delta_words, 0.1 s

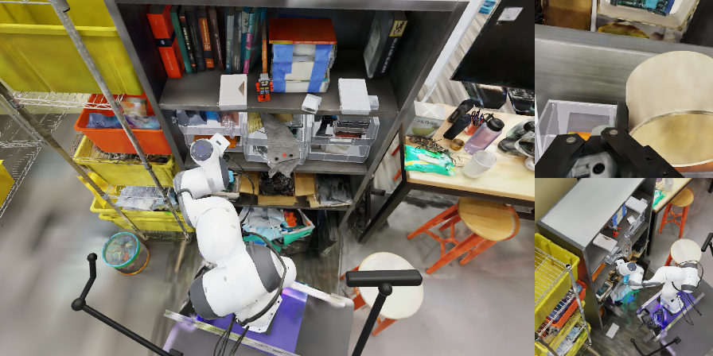R -228 985 726, -6 86 50, -99 0 -13, 66. Camera 1232, 0 84 54, 100 0 0

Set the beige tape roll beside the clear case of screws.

R left 5 up 51 near 15 tipaway 0 close 40
